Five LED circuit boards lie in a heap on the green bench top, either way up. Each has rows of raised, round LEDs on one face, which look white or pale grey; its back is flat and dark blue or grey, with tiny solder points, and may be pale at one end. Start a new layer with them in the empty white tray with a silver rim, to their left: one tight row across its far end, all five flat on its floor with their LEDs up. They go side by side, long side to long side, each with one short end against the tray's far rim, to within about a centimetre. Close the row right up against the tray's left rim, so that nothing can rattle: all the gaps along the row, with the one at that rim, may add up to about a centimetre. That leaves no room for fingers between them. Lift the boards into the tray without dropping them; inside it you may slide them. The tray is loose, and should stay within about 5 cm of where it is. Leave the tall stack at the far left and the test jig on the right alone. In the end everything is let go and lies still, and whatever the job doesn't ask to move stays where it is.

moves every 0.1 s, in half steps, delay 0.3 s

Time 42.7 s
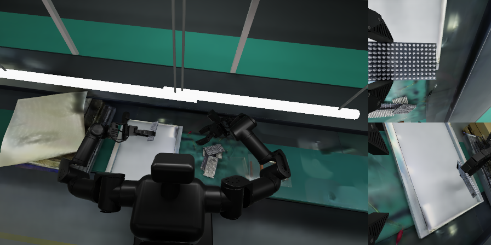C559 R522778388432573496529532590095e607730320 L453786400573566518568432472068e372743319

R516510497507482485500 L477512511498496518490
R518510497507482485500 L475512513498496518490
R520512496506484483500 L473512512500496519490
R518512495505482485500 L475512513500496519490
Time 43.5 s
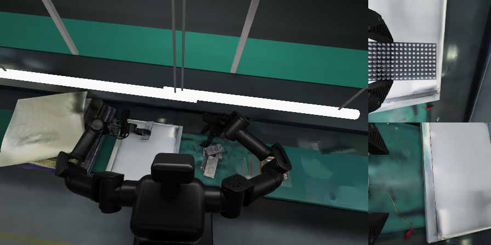C559 R529783387451586489511519598095e607724325 L443791404552583521585453477068e370737323

R515510494504480487500 L477512513499496516490e499484515
R518512495502482486500 L473512512500496519490
R518512497502482486500 L475512513500496519490
R517512499501482485500 L477512513500496519490
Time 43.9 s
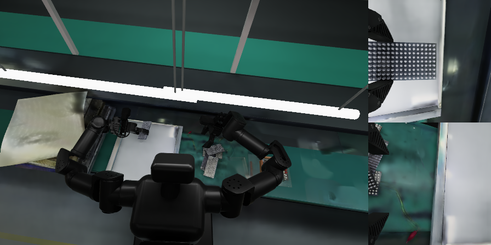C559 R532785386461591487500514599095e607722327 L437794406540589521591464479068e371735326

R516512497501480485500 L479512512498496518490
R516512497502480486500 L479512512498496518490
R518512497501482485500 L477512513498496518490
R518510497500482487500 L477512511499496516490
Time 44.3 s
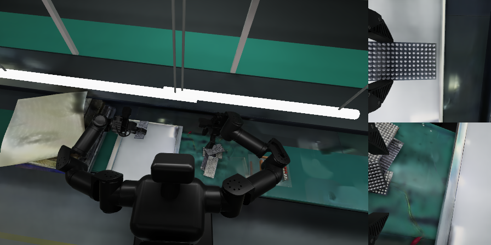C559 R535787385472595484488514598095e606721329 L432797408526594522596477481068e372734329

R517510499500480487500 L477512511501496517490
R520512498498482487500 L477512511501498517490
R516512497499488491500 L479512512499498510490
R515510499500492494500 L479510512
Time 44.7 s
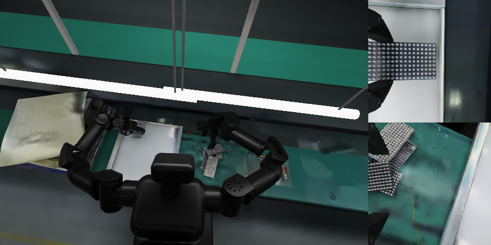C559 R538789385483597481475514596095e605720331 L426799411513597522598490484068e373734332

R515508499499496496500e504480501 L480510510
R517508499499496496500e506476502 L484508510501500503490
R519506500 L486506510e496488505
R515506499499498496500 L489506507499500502490e498486506
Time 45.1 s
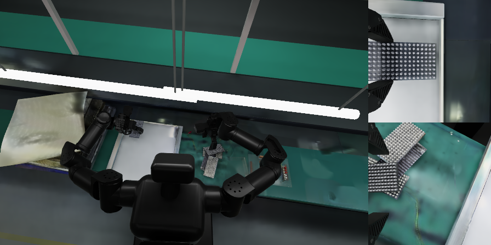C559 R540791384490597480468516593095e604719332 L422801413507597522599496485068e375733333

R513506498 L481506506
R513506500499498497500 L485506508
R513506500 L487506506499498502490
R513506500501498498500e504482501 L490504505
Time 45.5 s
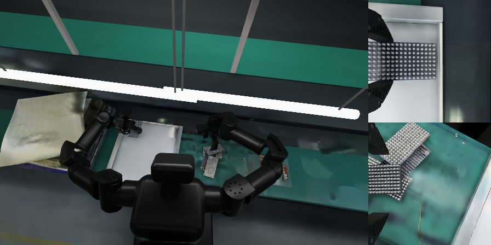C559 R542793384492597479466517593095e605716332 L419803414506597522599497485068e374732334

R511506499e503480503 L492504504
R513502500499498496500 L492504504501500503490
R511502499 L494504506
R508502501 L494504504e496488505
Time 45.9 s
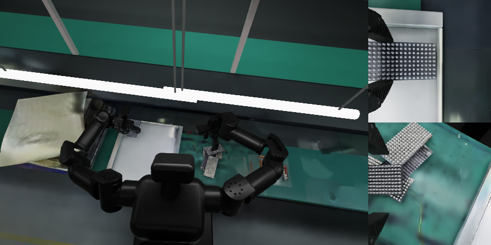C559 R543794383493598479464517592095e605715332 L417804415505598522599498486068e374732334

R506502500 L494504504e496486505
R508502501501498498500 L490502505
R508504501 L494502504
R509504499e501486503 L494502504
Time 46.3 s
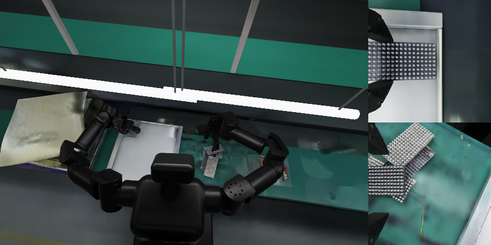C559 R544794383494598479464518592095e605714333 L416805415505597522599499485068e374731334

R509502499e501484504 L492502504499498502490
R510500501 L493502502
R508502501 L497502503
R508502501 L497502503
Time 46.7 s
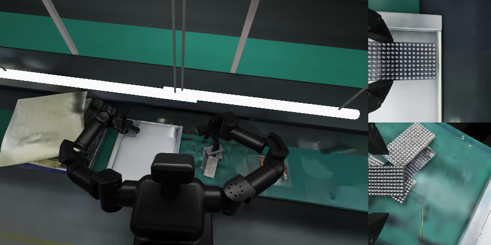C559 R545795383495598479463518591095e605713333 L415805416504597522599499486068e374730334

R508502501 L497502503
R508502501 L497504503e497488503
R508504501 L497504503e497486503
R509504499 L491502503
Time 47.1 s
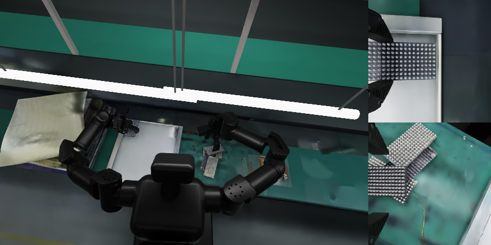C559 R545795383495598479463518591095e605712333 L414805416503598522599500486068e374730335

R507504498e499488504 L495500503
R506502500e499488504 L497500503
R506498502
R504500501
